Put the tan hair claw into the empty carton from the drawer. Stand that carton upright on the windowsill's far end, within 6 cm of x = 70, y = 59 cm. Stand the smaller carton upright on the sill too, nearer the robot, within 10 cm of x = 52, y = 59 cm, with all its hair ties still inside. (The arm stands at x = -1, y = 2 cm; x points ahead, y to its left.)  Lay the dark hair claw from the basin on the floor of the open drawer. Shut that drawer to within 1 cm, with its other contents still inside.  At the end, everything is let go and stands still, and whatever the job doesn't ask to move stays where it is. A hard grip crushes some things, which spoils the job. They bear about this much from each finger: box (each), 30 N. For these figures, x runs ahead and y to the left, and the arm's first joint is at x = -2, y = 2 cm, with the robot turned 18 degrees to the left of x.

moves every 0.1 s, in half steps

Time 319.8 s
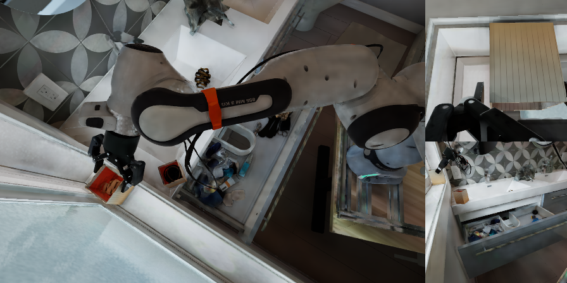C572 R435641267460567438584499445088e581602305

hold
hold
hold
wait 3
R512484517
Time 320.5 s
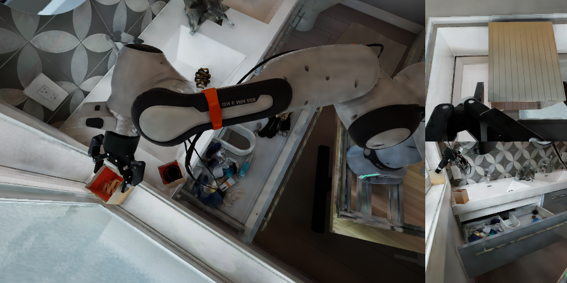C572 R436641267460567438584499445088e582601305

R523464536
R537450553500502500500
R550444560500504497500
R570470550505512491500
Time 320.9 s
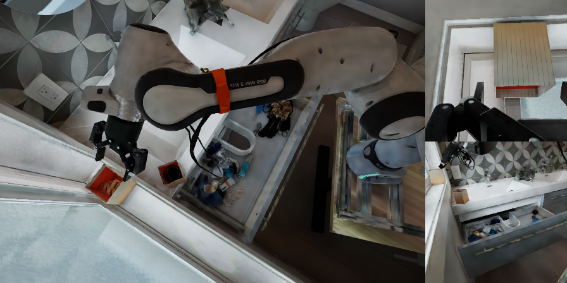C572 R439635275459568440582499443088e586594308

R586502540510518485500
R581520523510520485500
R585536521512526481500
R587544525513532480500
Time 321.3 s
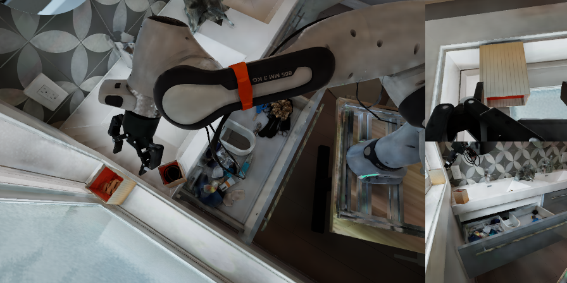C572 R450637278460574446577495436088e595581309

R576538527512530484500
R575546524514532486500
R574552520517536485500
R563546514514532488500
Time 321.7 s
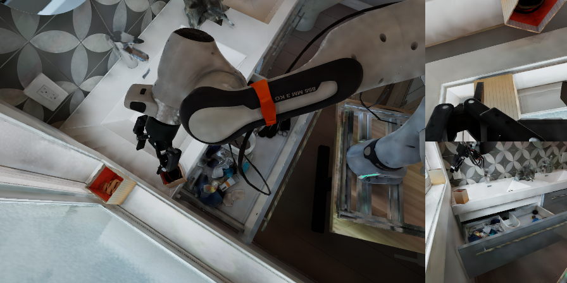C572 R460644281459580457566493425088e603572306

R559554509516532490500
R553554507515530491500
R546554506516530492500
R530536504512522494500
